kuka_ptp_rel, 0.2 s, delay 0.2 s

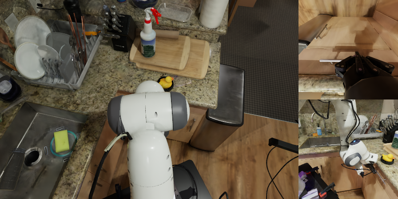R joints -15 42 -8 -136 5 209 9, 522 -269 52, 44 -31 -85, 58 81 0, 0. Camera 48 -5 1073, 47 -18 -87, -38 -92 -1

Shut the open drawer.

PTP_REL {A1 0.40, A2 -2.50, A3 -0.11, A4 -2.82, A5 -0.06, A6 -1.14, A7 0.03}
GRIP(40.1)
